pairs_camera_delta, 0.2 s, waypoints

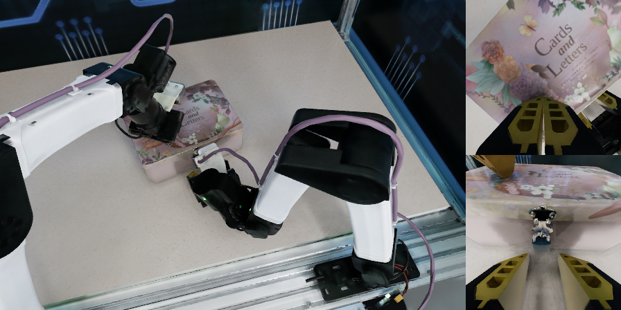R -66 38 792, -41 -41 81, 88 -42 23, 42. L -146 -46 749, 11 25 96, 96 23 -17, 0. Camera 702, 0 -54 -84

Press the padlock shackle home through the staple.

R: position x=-8 y=-8 z=-9 rotation rx=+0.8 ry=-2.9 rz=+1.3 grip=+1 | L: position x=-6 y=+8 z=-1 rotation rx=-1.6 ry=-1.7 rz=+0.4
